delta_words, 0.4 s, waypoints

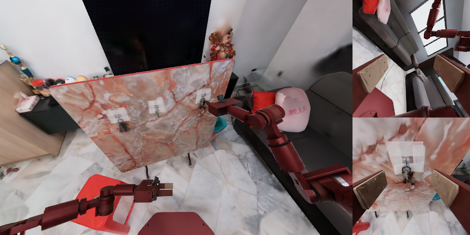R 212 456 516, -28 42 86, 95 -1 31, 64. L -27 627 111, 100 0 2, 1 -87 -50, 68. Base. Camera 975, 0 76 65, 100 0 0

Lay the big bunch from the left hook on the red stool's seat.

R right 0 tipaway 0 close 1 L right 27 down 26 away 70 tipaway 16 ccw 13 tipleft 14 close 1
